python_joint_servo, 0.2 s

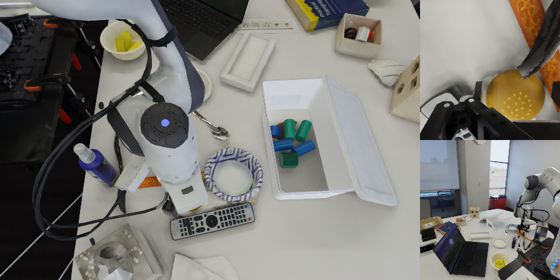R joints -24 60 -11 -101 24 159 -28, 484 -363 17, -2 -1 -100, 42 91 -2, 80. Camera 537 -553 689, 3 45 -89, 100 -6 0
arm.servo_j([-0.416, 1.039, -0.192, -1.771, 0.417, 2.781, -0.489])
arm.gripper.move(0.080)

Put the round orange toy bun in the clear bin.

arm.servo_j([-0.438, 1.078, -0.175, -1.718, 0.423, 2.778, -0.495])
